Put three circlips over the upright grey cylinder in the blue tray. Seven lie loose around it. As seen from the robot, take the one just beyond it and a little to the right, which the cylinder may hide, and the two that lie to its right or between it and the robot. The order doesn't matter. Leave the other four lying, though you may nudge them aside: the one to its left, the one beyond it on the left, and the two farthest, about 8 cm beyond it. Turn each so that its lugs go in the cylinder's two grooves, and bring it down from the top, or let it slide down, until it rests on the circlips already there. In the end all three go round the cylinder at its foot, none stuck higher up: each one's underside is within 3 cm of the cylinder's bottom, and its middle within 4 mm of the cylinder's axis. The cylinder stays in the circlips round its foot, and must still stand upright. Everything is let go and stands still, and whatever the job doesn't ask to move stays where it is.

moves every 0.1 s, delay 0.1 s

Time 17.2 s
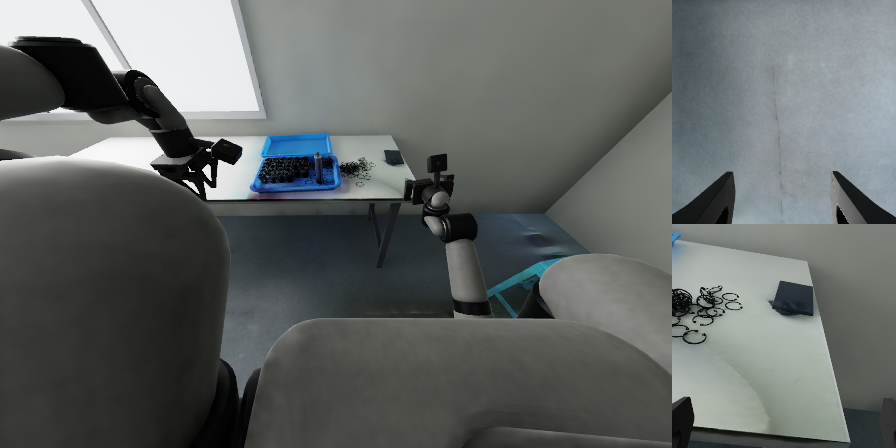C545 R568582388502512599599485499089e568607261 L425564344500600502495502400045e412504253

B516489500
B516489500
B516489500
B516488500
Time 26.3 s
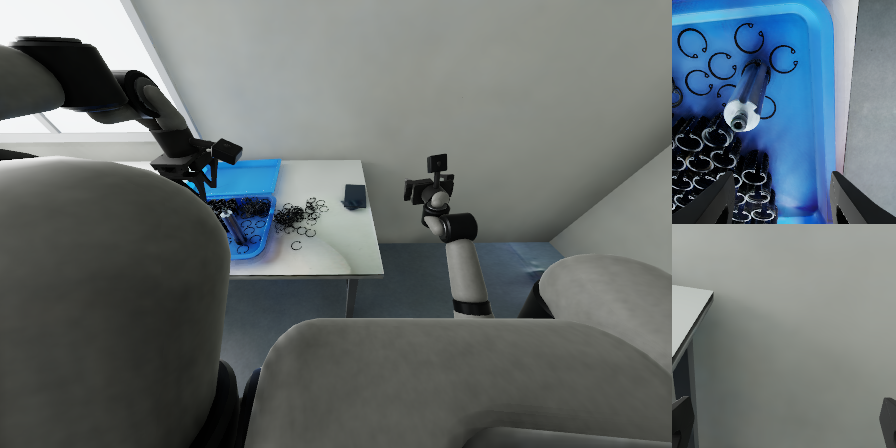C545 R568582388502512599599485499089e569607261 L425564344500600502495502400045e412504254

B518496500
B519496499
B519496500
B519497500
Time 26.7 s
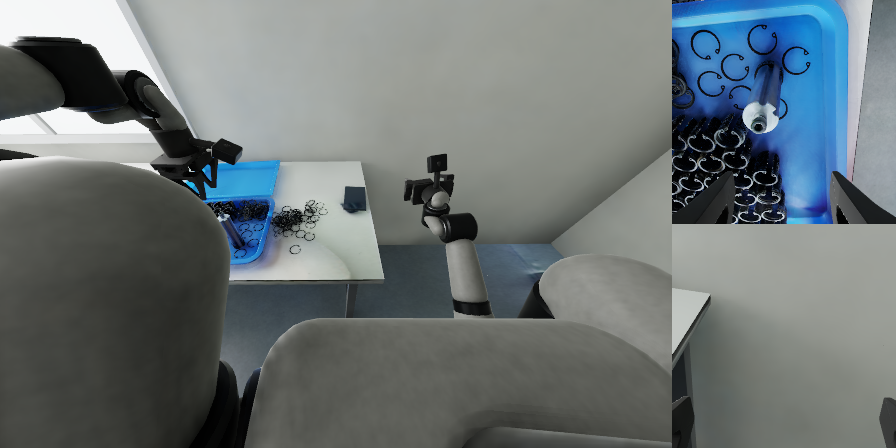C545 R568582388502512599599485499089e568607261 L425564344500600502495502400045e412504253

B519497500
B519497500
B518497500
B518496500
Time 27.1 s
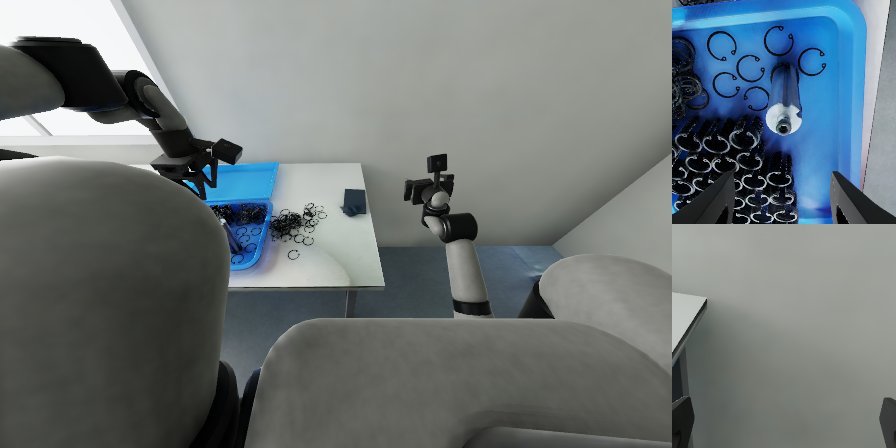C545 R568582388502512599599485499089e569607261 L425564344500600502495502400045e412504253

B518496500
B519496500
B519496500
B514497500
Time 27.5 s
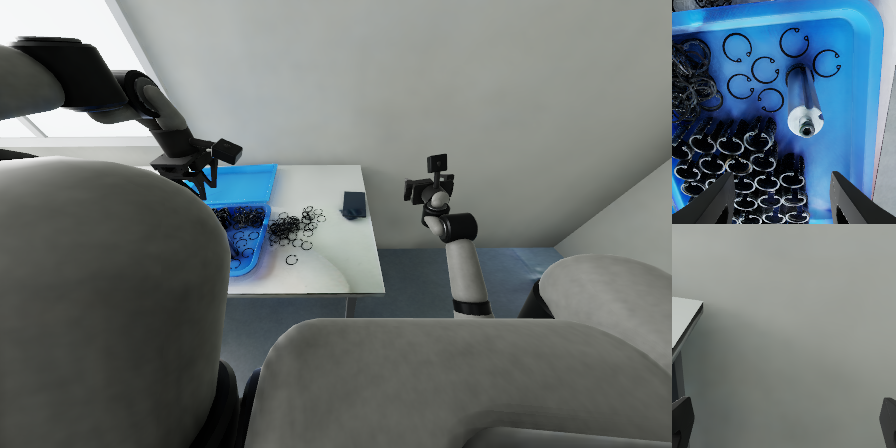C545 R568582388502512599599485499089e568607261 L425564344500600502495502400045e412504253

B509498500
hold
hold
hold
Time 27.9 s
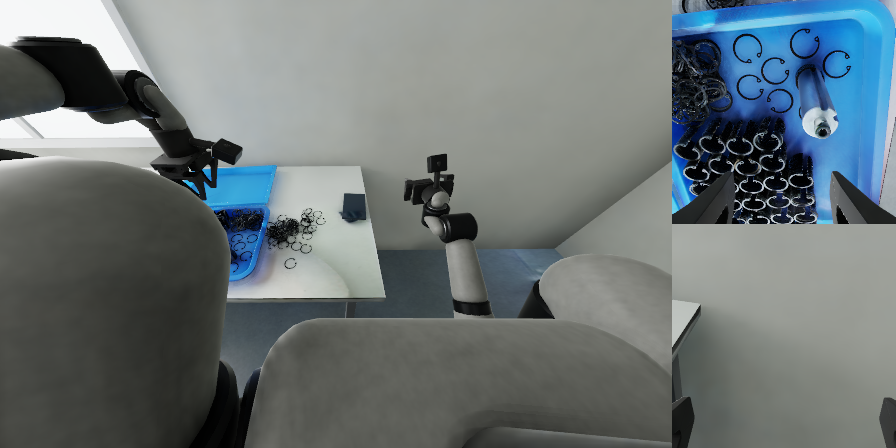C545 R568582388502512599599485499089e568607261 L425564344500600502495502400045e412504253

hold
L502501496500508502500
L505502492500515504500
L507509488500517505500
L505514489501516505500
L504518487501517505500
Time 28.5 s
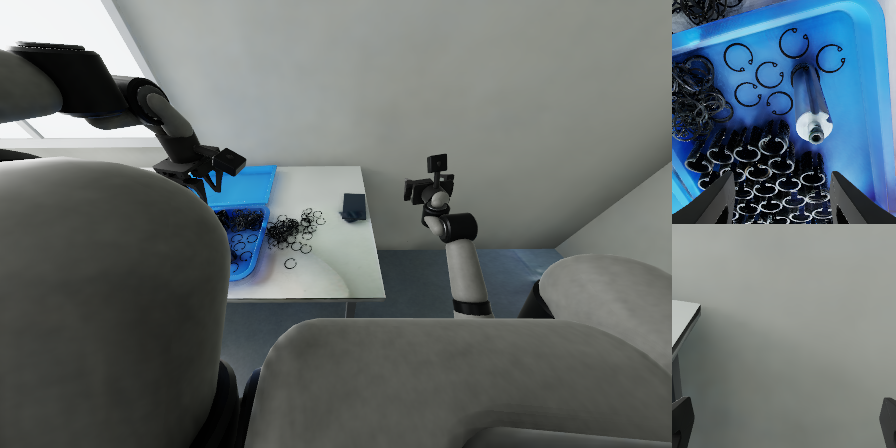C545 R568582388502512599599485499089e568607261 L428566341495600502476501403045e413503251

L502518487501517504500
L501518486501517504500
L500518487502517504500
L500517486502517504500
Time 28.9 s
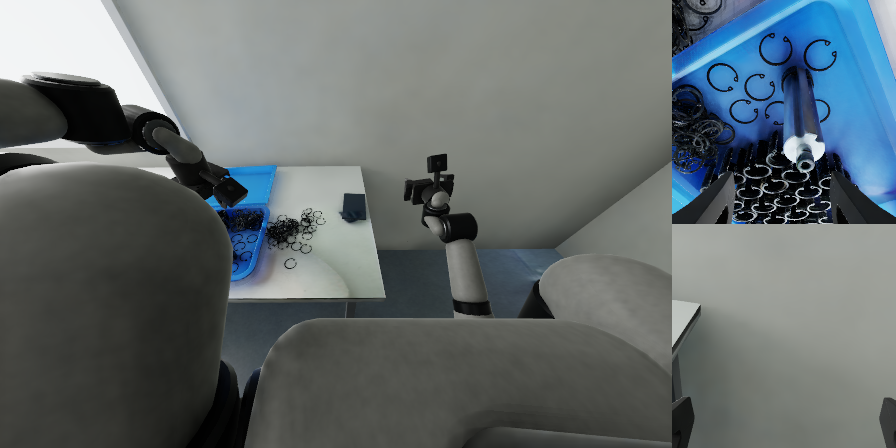C545 R568582388502512599599485499089e568607261 L429575335489599507450501413045e415500247

L498517486502517503500
L497517487502517503500
L496518487502517503500
L495519488502517503500
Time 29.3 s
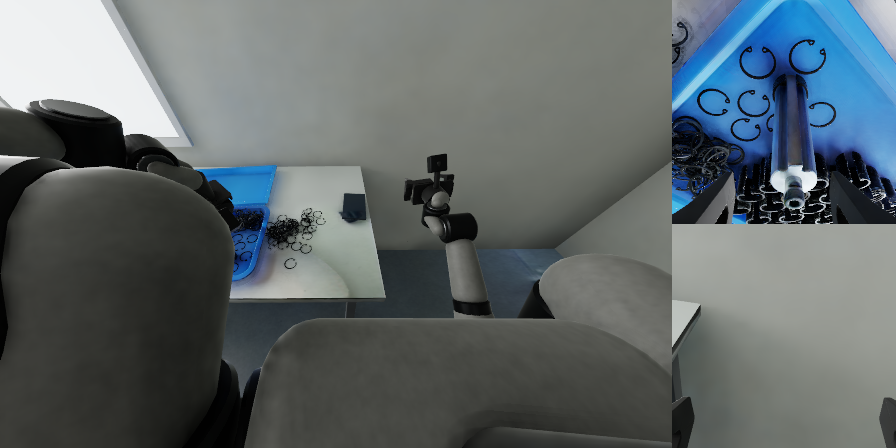C545 R568582388502512599599485499089e568607261 L428582331486598514430500428045e416498244

L493520488502517502500
L493524490501517501500e498505499
L492527491501517501500e495509502
L495528499502512500500
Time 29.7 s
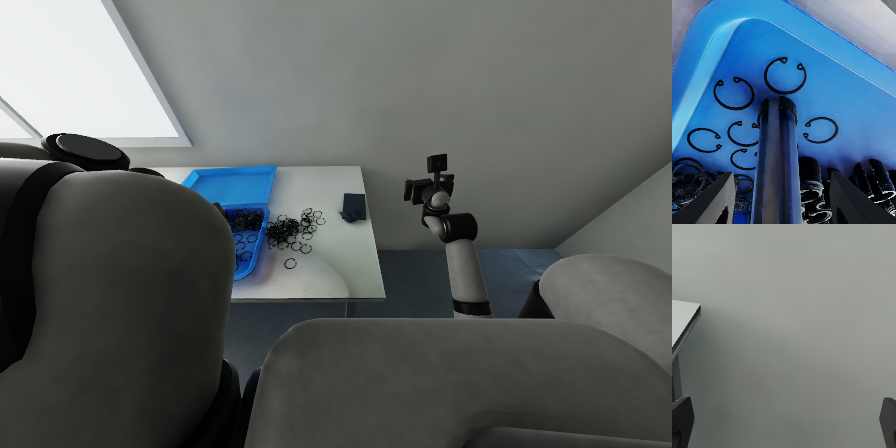C545 R568582388502512599599485499089e568607261 L425594325488598518415499448045e416499245

L497528504501507500500
L499531501499505500500
L500521499
L499515501
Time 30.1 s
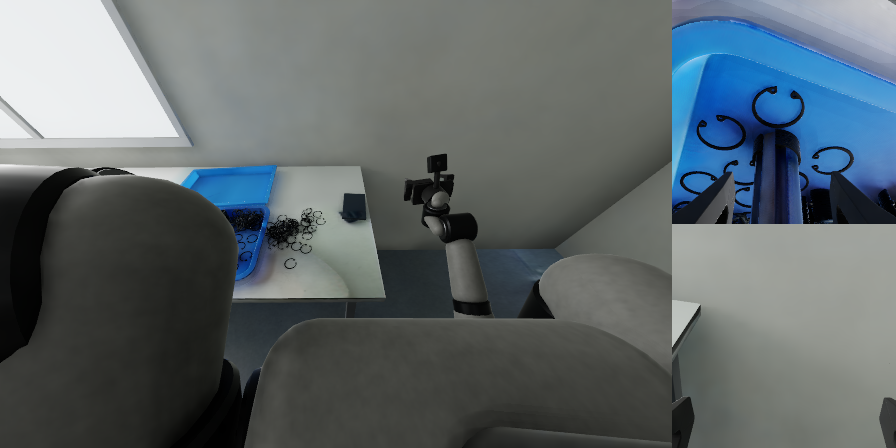C545 R568582388502512599599485499089e568607261 L424604326489598519411499455045e413504248

L497515504
L498517502
L500514501
L499511502
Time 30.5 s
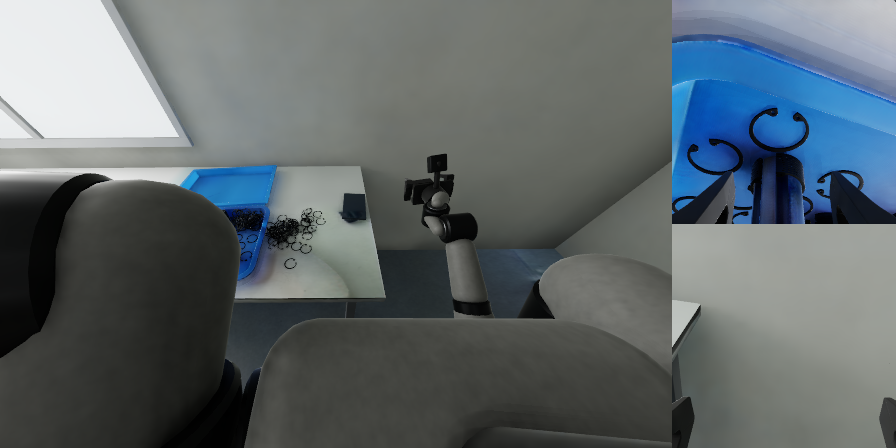C545 R568582388502512599599485499089e568607261 L424609327489597519411499455045e412507251

L498509502
L499508501
L498508501
L498507502
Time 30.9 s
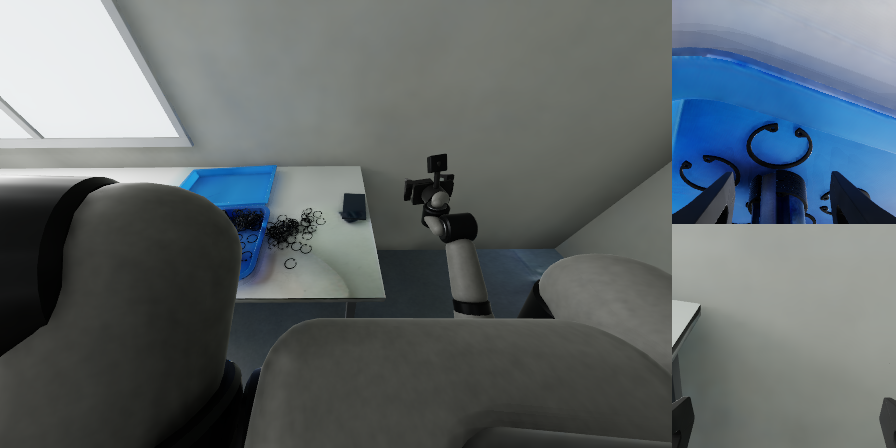C545 R568582388502512599599485499089e568607261 L423612327489597520411499455045e411509252

L499507501
L499503501
hold
hold
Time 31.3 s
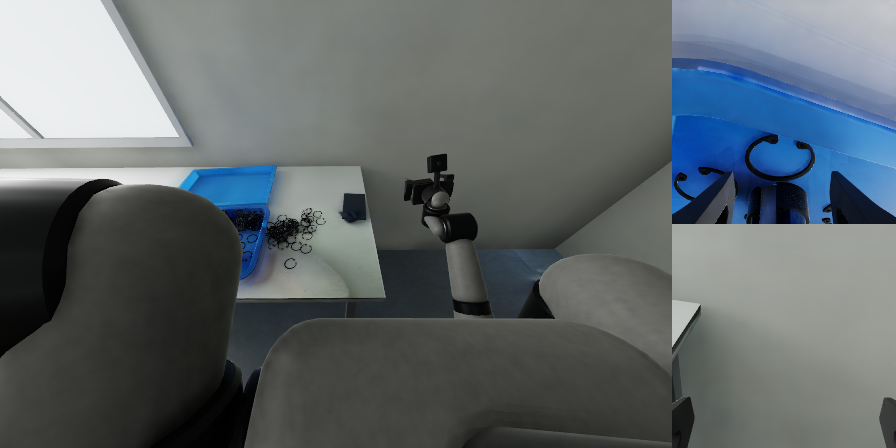C545 R568582388502512599599485499089e568607261 L423614328489597520411499455045e411510253

hold
hold
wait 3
L500502502
L500506504
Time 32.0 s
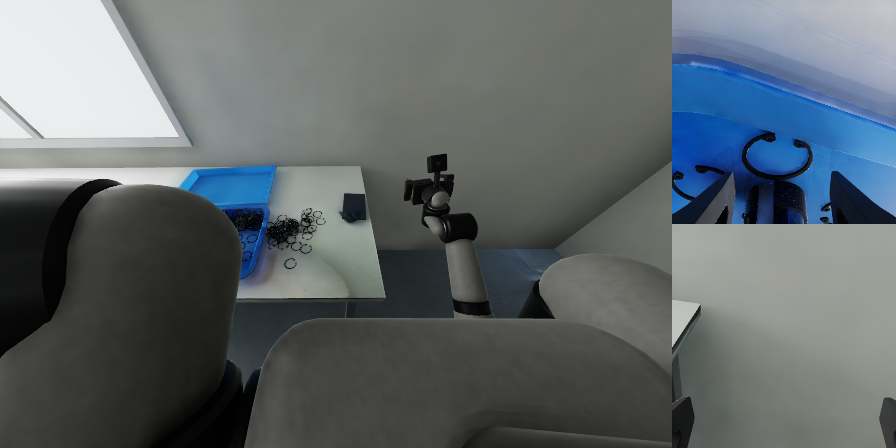C545 R568582388502512599599485499089e568607261 L423614328489597520411499455045e411510253

L500508506
L499506504
L499505504
L499505502
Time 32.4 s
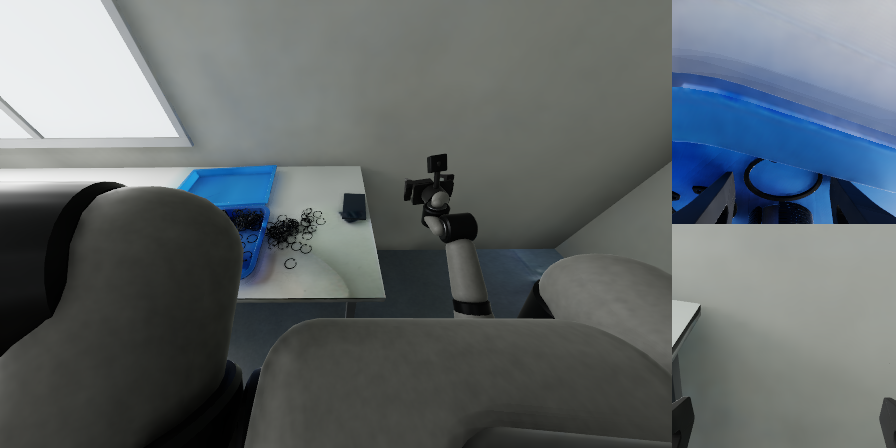C545 R568582388502512599599485499089e568607261 L423618329490598519411499455045e410513255

L498503502
L498501501
L498498501
L499497501
L499496501
L499496501
L499497501
L499497501
L499499501501500500487
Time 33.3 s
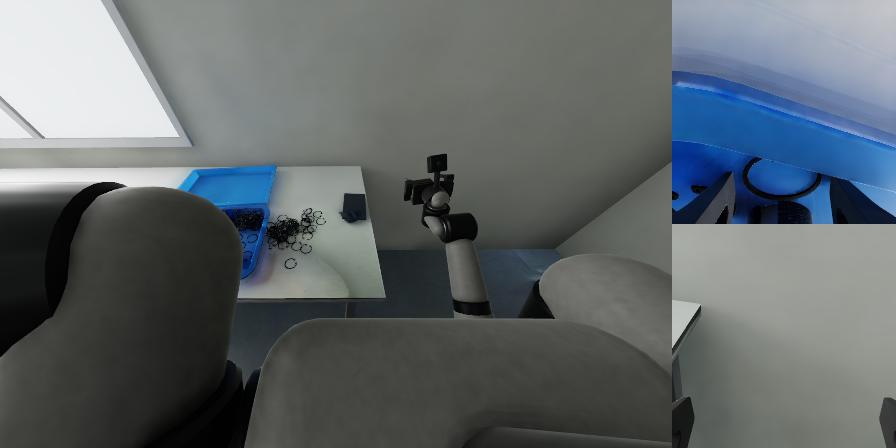C545 R568582388502512599599485499089e568607261 L423618329490598519410499455045e410513255

L499500502501500500487
L499500501500500500493
hold
hold
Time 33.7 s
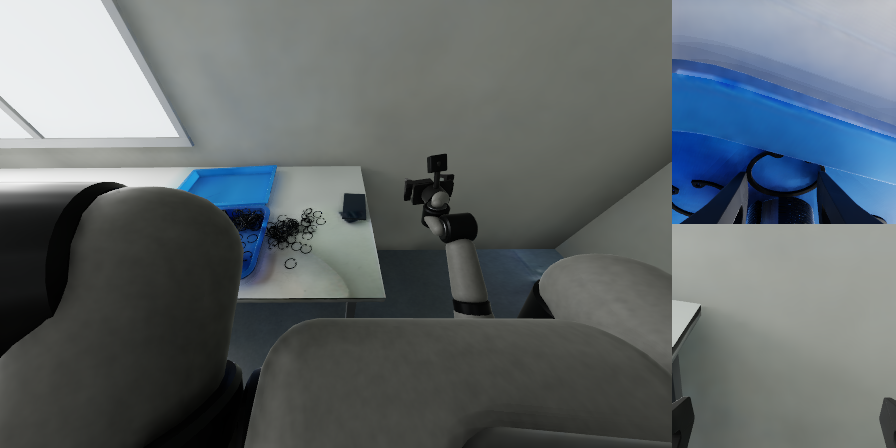C545 R568582388502512599599485499089e568607261 L423617329490597520411500455032e410513255

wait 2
L500501500
L500502500
L500502499
L500500500
hold
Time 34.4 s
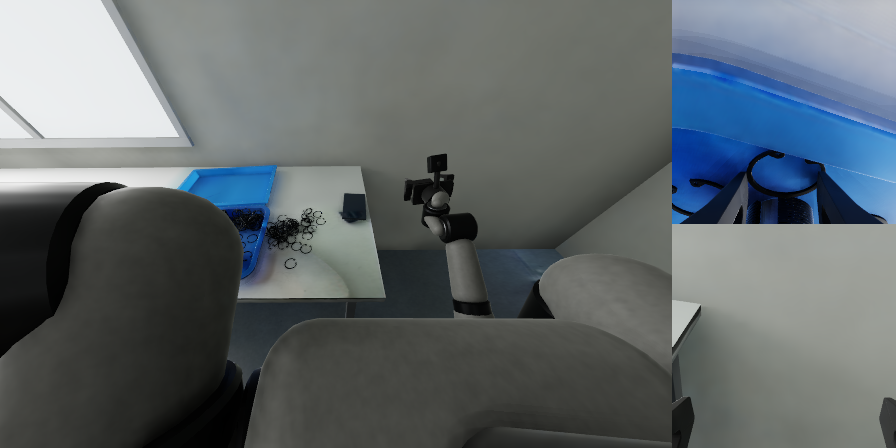C545 R568582388502512599599485499089e568607261 L423617330489597521411500455032e410513255

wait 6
L500497500
L500495500
L499492499501500500513
L499489498501499500513
L499490499501499500508
L502492502
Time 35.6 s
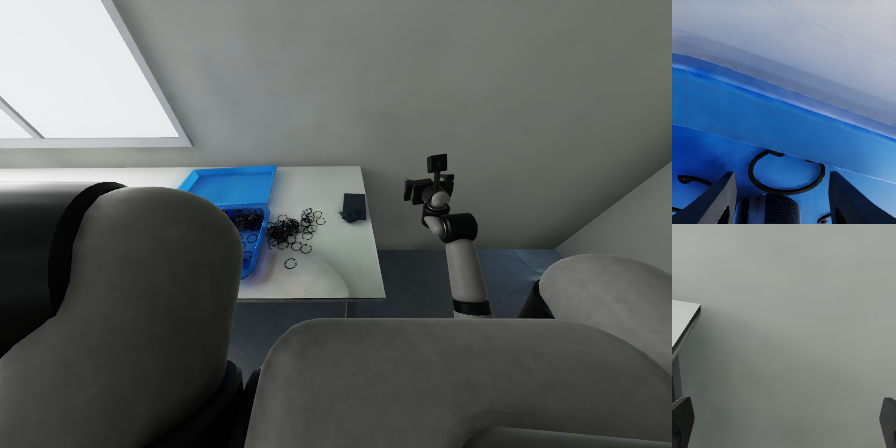C545 R568582388502512599599485499089e568607261 L421616329489597520411499454044e410512254

L503494502
L503495502
L503495502
L501496502
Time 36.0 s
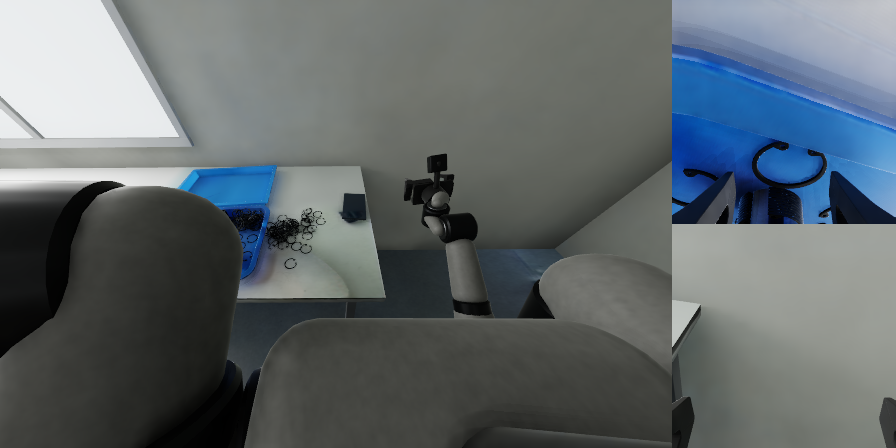C545 R568582388502512599599485499089e568607261 L422616329489597520411499454044e410511254

L501497501
L501498501
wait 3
L498501500
L495504499
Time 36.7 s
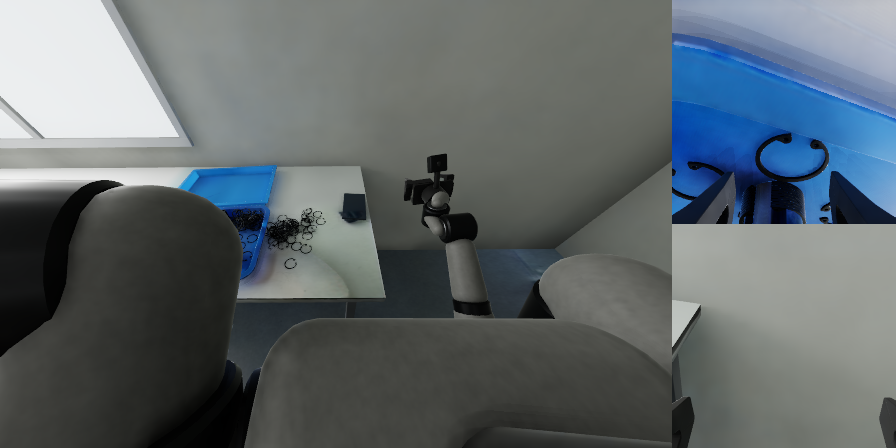C545 R568582388502512599599485499089e568607261 L422615330489597521411500454044e411511254

L493507498
L494509498
L496511499
L498510500
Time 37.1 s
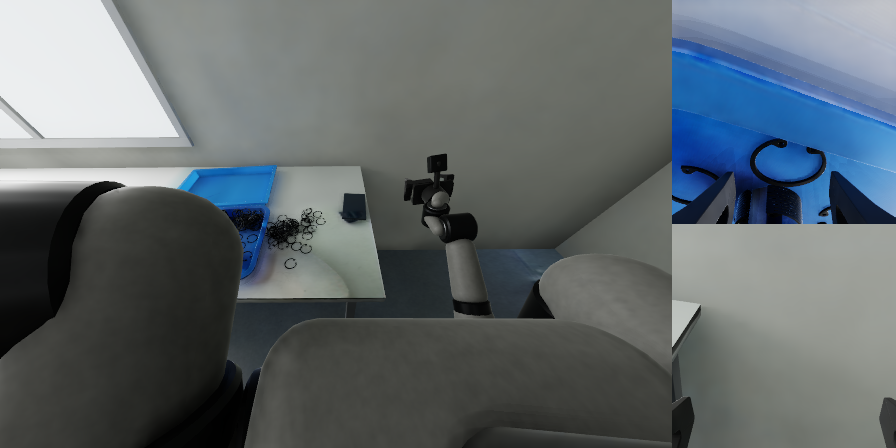C545 R568582388502512599599485499089e568607261 L422617329490597521411501455044e410512254

L497508500
L496505500
L496505500
L496503499
L496502499
L496501499
L496500499
L497500499
L498500499
L497501499
L496502499
L496502499499500501488
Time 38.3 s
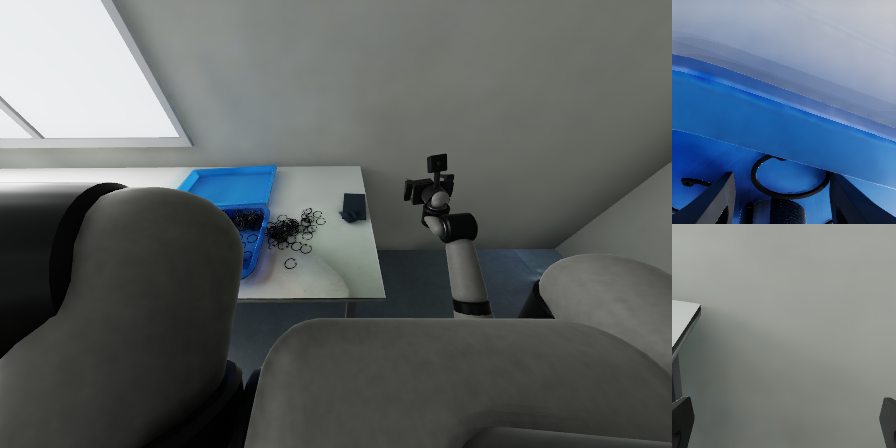C545 R568582388502512599599485499089e568607261 L422618330490597521411501455044e410513255

L497502499499500501488
L497502499500500501493
L497502499
L498501499
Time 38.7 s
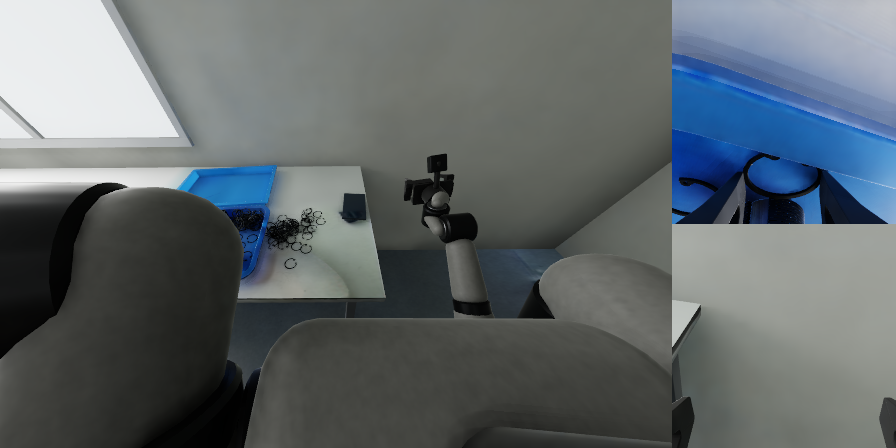C545 R568582388502512599599485499089e568607261 L421618330490597521411500455035e410512255

hold
L499501499
hold
hold
hold
L500500500
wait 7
L502479499500496500500
L504459498500492500500
L504443502501489500500
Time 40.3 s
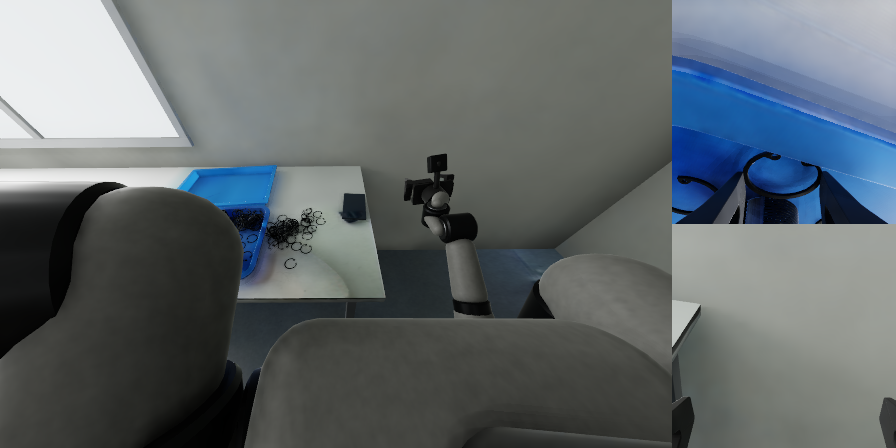C545 R568582388502512599599485499089e568607261 L422612328489598519414500449035e411509252

L502441506502487501500
L503444506501485501500
L505447505500484500500
L504455506497485499500
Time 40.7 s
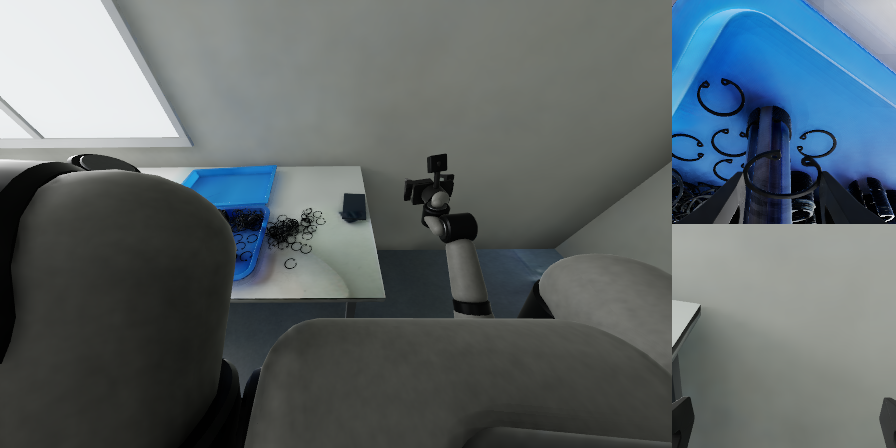C545 R568582388502512599599485499089e568607261 L424592329486598515427500432035e414501246

L504462505494487497500
L501474508493487494500
L496480511493487494500
L493489513493488494500
